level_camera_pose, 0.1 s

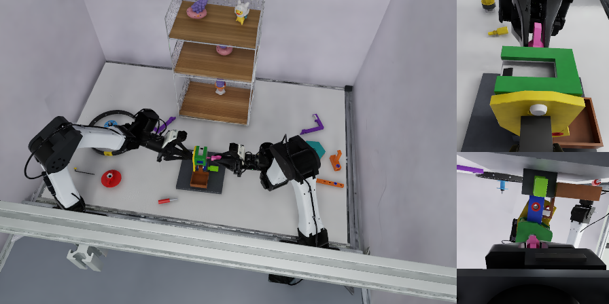R -31 1094 670, -99 -1 11, -11 11 -99, 17. L -144 1089 682, 87 49 -12, -11 -4 -99, 20. Camera 1202, 1 84 54, 100 -1 0
R492773417401499511489511401017 L464772421587549488489496401020

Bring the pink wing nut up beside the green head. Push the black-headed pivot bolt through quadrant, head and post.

R492773418401499511489511401000 L464772421587549488489496401000
